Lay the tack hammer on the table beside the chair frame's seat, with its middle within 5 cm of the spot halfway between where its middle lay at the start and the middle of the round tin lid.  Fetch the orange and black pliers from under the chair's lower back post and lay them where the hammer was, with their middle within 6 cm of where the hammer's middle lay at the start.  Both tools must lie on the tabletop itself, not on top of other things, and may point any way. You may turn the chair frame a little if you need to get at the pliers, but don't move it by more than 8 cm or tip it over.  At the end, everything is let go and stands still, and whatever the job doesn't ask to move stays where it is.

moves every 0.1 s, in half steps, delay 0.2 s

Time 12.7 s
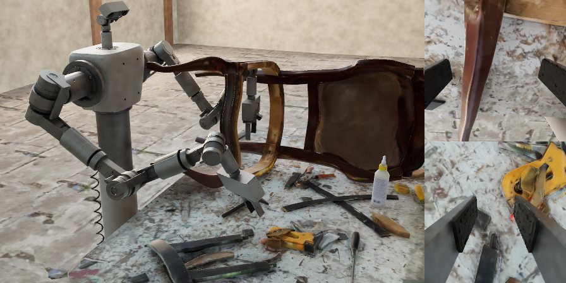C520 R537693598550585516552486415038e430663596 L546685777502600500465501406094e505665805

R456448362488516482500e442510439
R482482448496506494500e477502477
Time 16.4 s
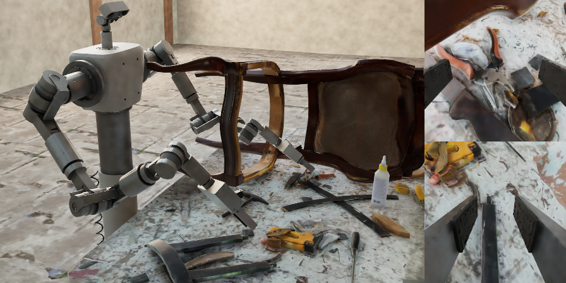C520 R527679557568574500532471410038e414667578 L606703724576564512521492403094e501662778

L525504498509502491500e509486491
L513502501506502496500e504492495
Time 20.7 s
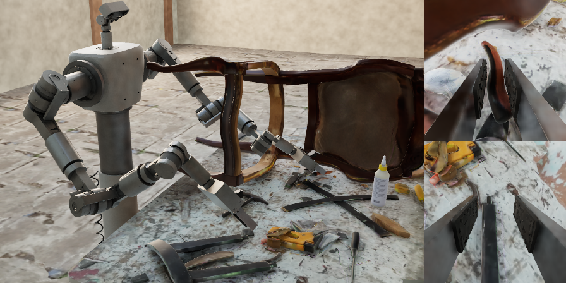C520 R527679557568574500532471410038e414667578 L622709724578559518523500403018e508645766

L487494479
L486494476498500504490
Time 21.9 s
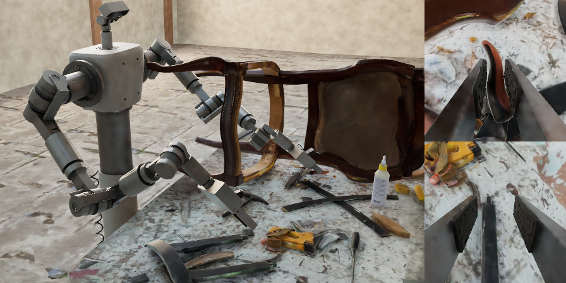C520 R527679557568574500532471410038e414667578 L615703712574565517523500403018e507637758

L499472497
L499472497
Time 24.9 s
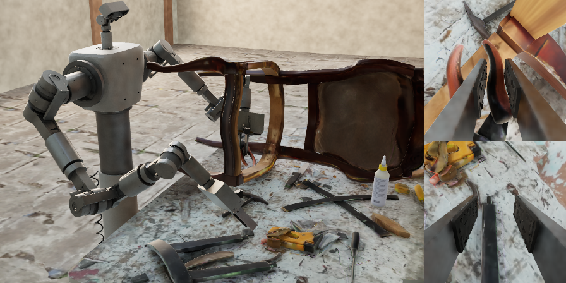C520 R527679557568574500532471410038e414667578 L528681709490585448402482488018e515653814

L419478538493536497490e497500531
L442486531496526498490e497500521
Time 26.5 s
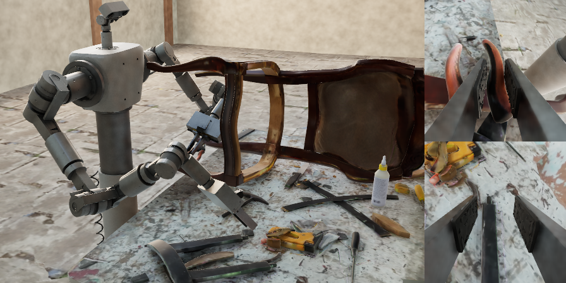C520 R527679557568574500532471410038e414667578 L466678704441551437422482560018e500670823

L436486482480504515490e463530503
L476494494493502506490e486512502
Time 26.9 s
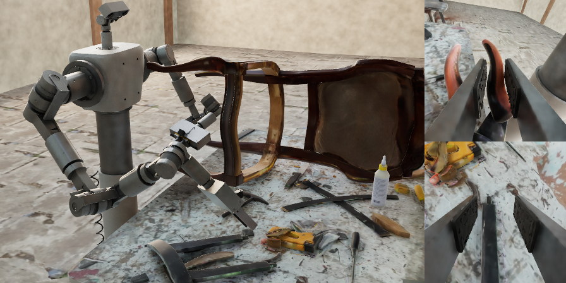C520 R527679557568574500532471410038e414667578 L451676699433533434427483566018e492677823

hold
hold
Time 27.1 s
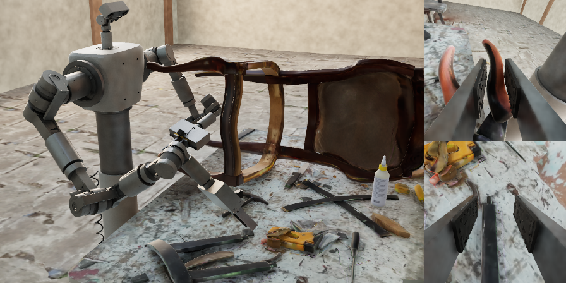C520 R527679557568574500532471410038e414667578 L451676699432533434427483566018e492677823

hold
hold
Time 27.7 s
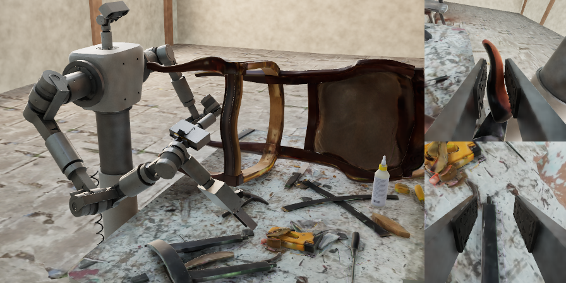C520 R527679557568574500532471410038e414667578 L452676696433532433426483565018e491678821

L520560347499484493490e483510390
L513566333500486489490e478504372
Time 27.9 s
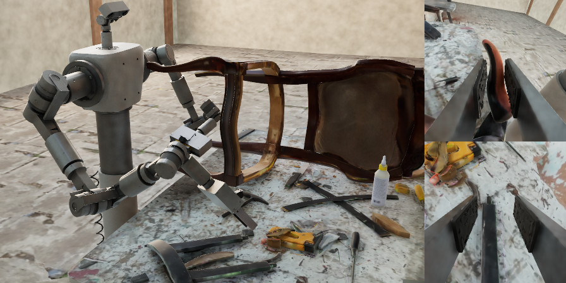C520 R527679557568574500532471410038e414667578 L455683681439534428421484560018e490679810

L502564328500486485490e473494363
L491556334500488480490e470484366
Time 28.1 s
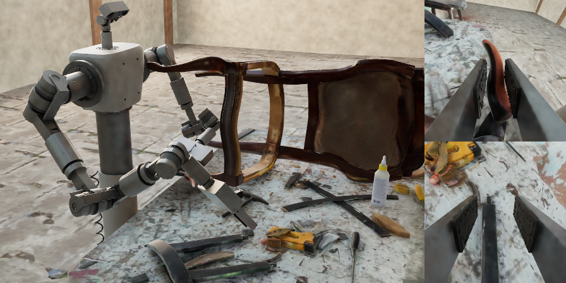C520 R527679557568574500532471410038e414667578 L457689667443536426418486556018e488680801

L483544348499492478490e467476372
L479530366497496477490e466470384
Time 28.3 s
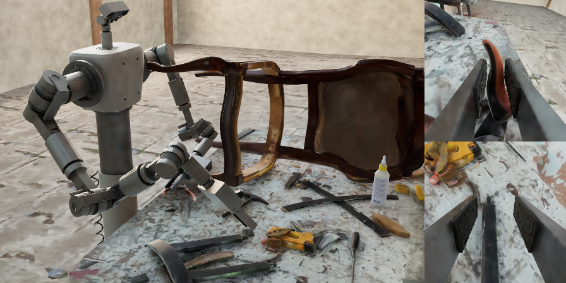C520 R527679557568574500532471410038e414667578 L457697649449539423415491552018e485679786

L478518392497498477490e468470405
L480508421497500481490e476474430
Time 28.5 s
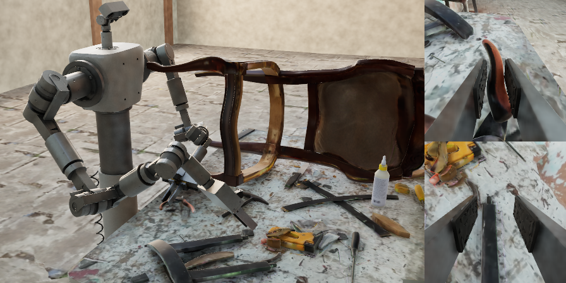C520 R527679557568574500532471410038e414667578 L455702633455543422413498549018e482676773

L488502453496500489490e485484460
L497500483e495494487
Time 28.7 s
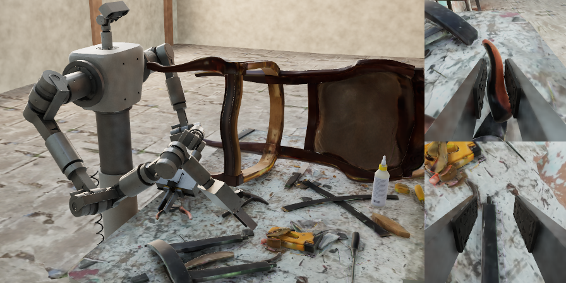C520 R527679557568574500532471410038e414667578 L452704621459547421413507549018e478673763

hold
hold
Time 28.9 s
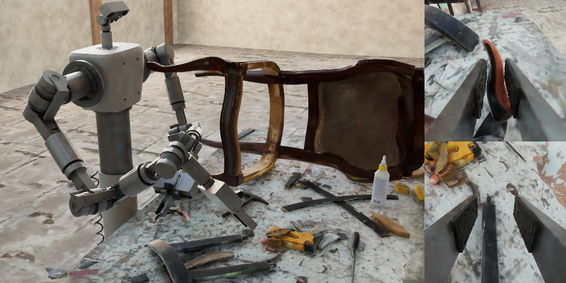C520 R527679557568574500532471410038e414667578 L451703619460546421413509549018e478672760

hold
hold
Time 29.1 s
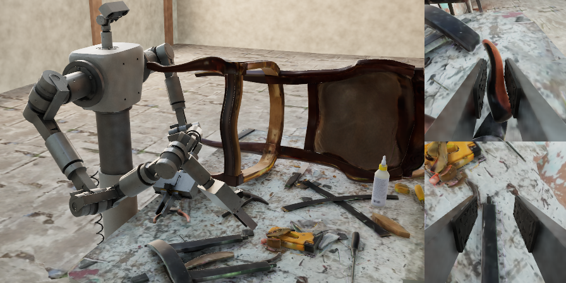C520 R527679557568574500532471410038e414667578 L451704619460546421413509549018e477672760

L506510496503492503490
L514518493506486507490
L511516496503490503490e455524498
L509516495501492503490e450524495
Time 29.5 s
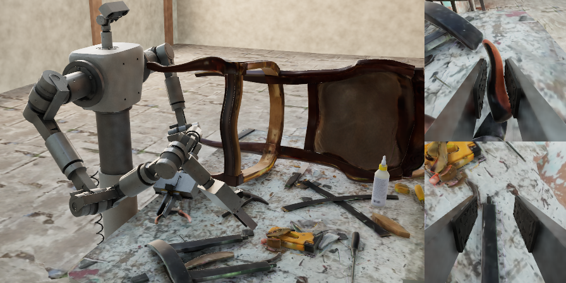C520 R527680557568574500532471410038e414667578 L453706618463547420410506544018e475674760

L510520493504490506490
L508516497503494503490
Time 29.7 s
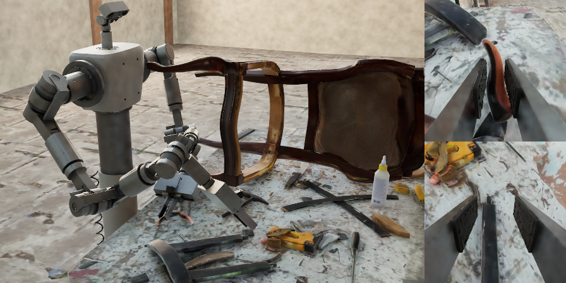C520 R527680557568574500532471410038e414667578 L454707618465547419410506542018e472675760

L511514496
L514520493501498503490e484502491
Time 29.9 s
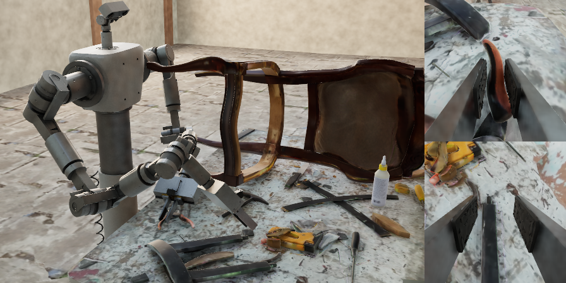C520 R527680557568574500532471410038e414667578 L455709617467548419408503539018e469676760

L511514496e481504494
L503506497
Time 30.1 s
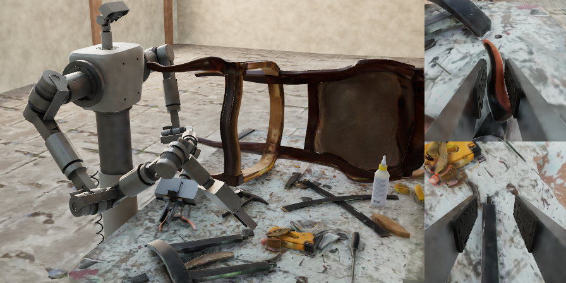C520 R527680557568574500532471410038e414667578 L456711617467548418408503539018e469676759

L503508497
L503506499
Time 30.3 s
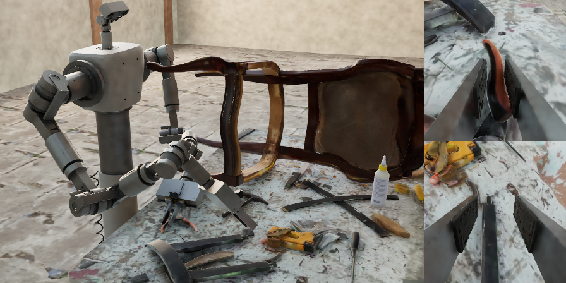C520 R527680557568574500532471410038e414667578 L457712616467547418408502538018e467676758

hold
L500502500501498498514
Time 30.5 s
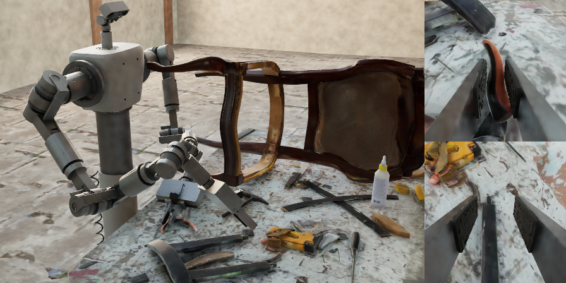C520 R527680557568574500532471410038e414667578 L457712616467547418408502538018e467676758

L500502500501498498514
L500500500500500500507
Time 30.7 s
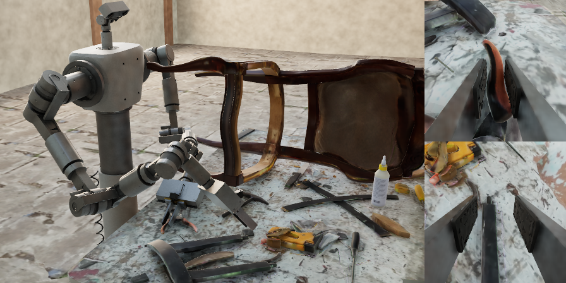C520 R527680557568574500532471410038e414667578 L457712616468547418408502538021e467676758

hold
hold
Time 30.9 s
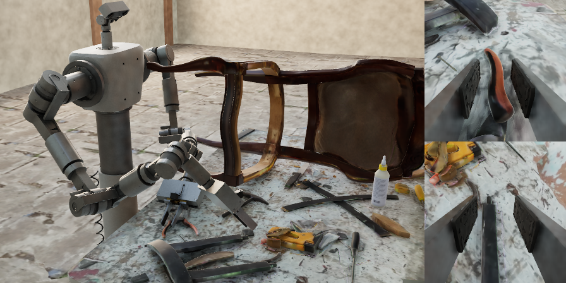C520 R527680557568574500532471410038e414667578 L457712616468547418407503538032e467676758

hold
L500488500
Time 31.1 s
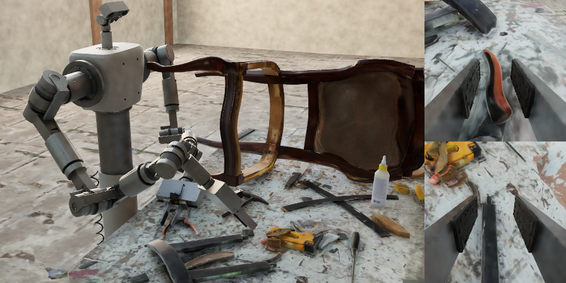C520 R527680557568574500532471410038e414667578 L457712616468547418407503538032e467676758

L500476500
L500472500
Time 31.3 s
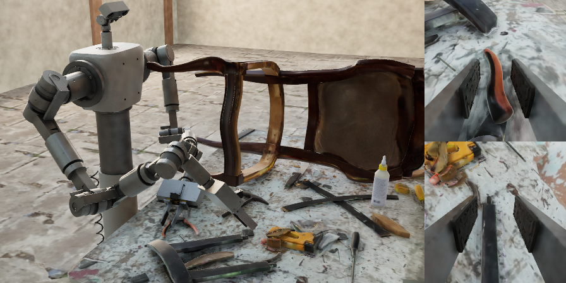C520 R527680557568574500532471410038e414667578 L458712616468547418407503537032e467676758

L500482500
L501482503
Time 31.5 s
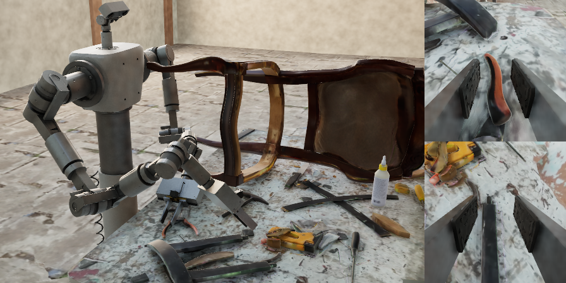C520 R527680557568574500532471410038e414667578 L457709616468547418407502537032e467676758

L504476506
L503474508
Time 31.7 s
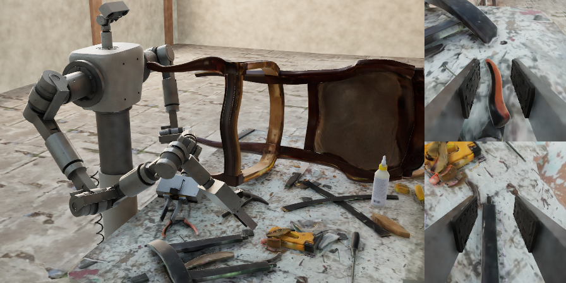C520 R527680557568574500532471410038e414667578 L457707616468547418407502537032e467676758

L503474508
L503474508
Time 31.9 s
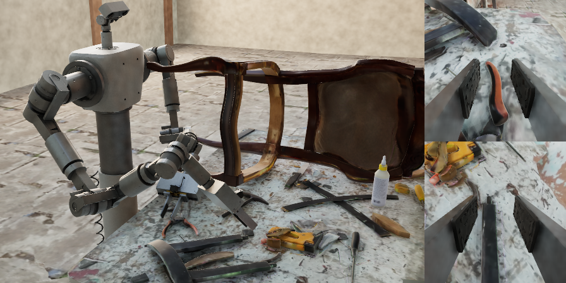C520 R527680557568574500532471410038e414667578 L458704616468547418407502537032e468676758

L503474508
L502486505
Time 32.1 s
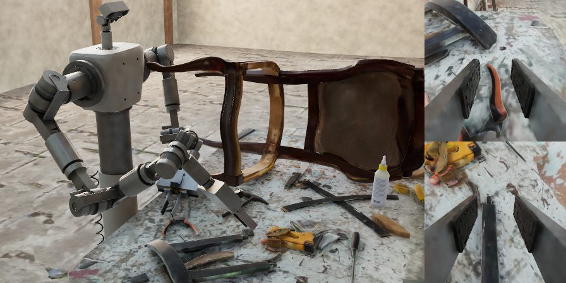C520 R527680557568574500532471410038e414667578 L458701617468547418407502537032e468676759

L504486506500500500515
L506480511500500500515
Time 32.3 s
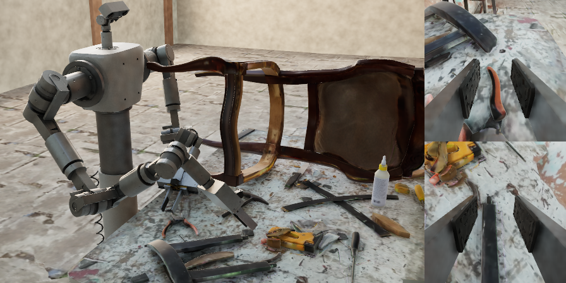C520 R527680557568574500532471410038e414667578 L458698618468547418407503537032e469676759

L507478514
L507478514
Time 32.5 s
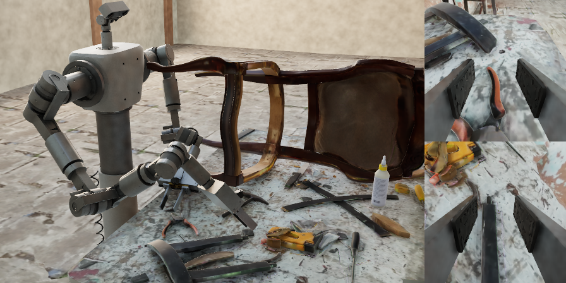C520 R527680557568574500532471410038e414667578 L459697619468547418407502538045e470676760

L505478513
L503488508
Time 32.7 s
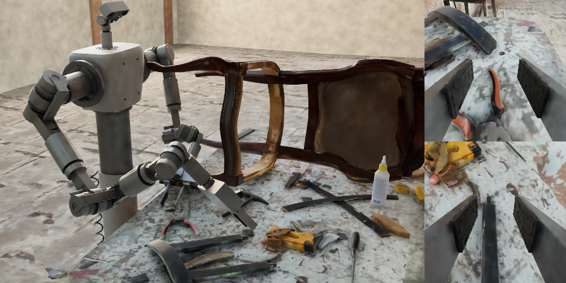C520 R527680557568574500532471410038e414667578 L459694620468547418407502538047e471676761

hold
hold
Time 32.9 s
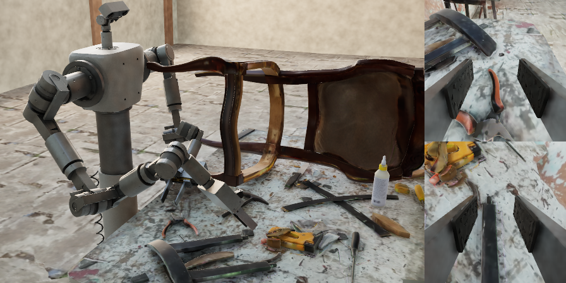C520 R527680557568574500532471410038e414667578 L460692621468547418407503538047e471676761

hold
hold
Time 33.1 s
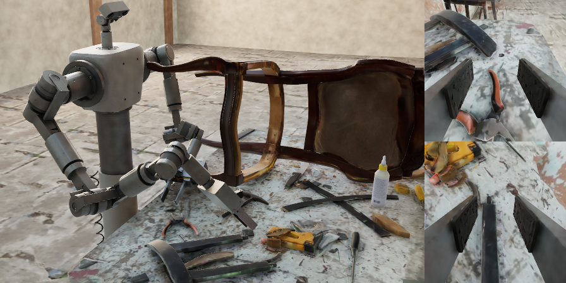C520 R527680557568574500532471410038e414667578 L460692622468547418407503538047e471676761

hold
hold
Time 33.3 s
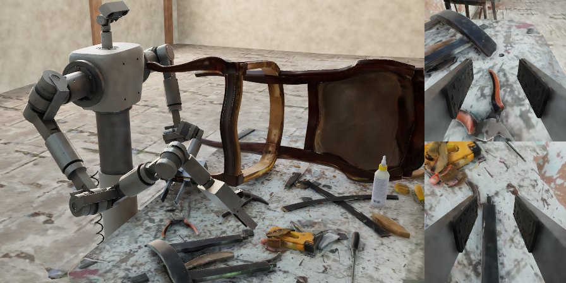C520 R527680557568574500532471410038e414667578 L460692622468547418407503538047e471676761

hold
hold
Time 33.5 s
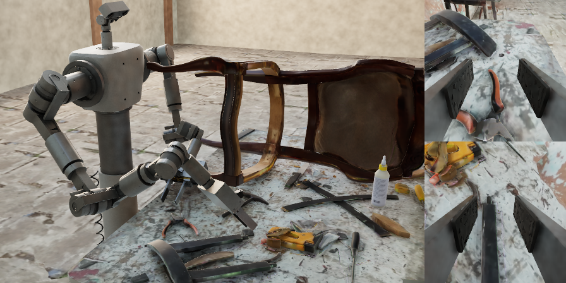C520 R527680557568574500532471410038e414667578 L460692622468547418407503538047e471676761

hold
hold
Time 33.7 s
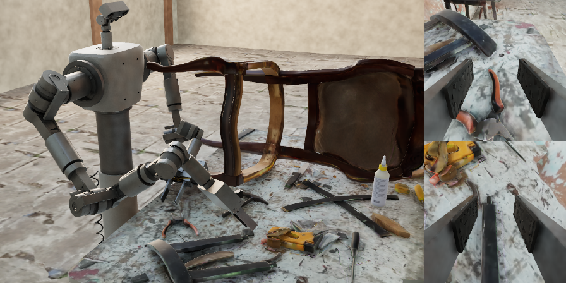C520 R527680557568574500532471410038e414667578 L460692622468547418407503538047e471676761

hold
hold
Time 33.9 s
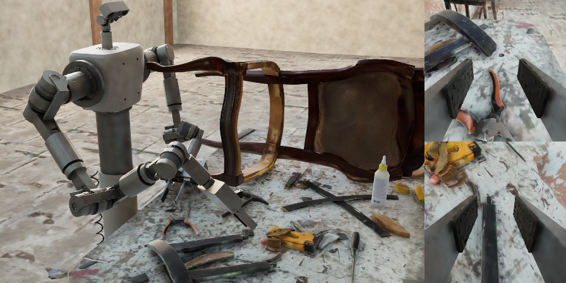C520 R527680557568574500532471410038e414667578 L460692622468547418407503538047e471676761

hold
hold
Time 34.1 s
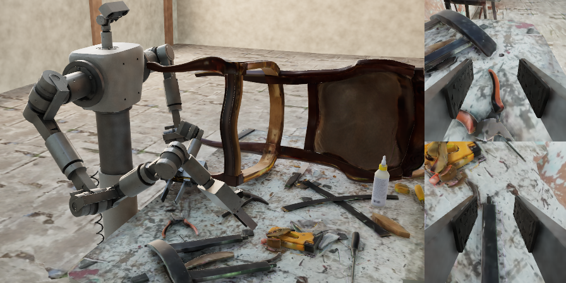C520 R527680557568574500532471410038e414667578 L460692622468547418407503538047e471676761

done
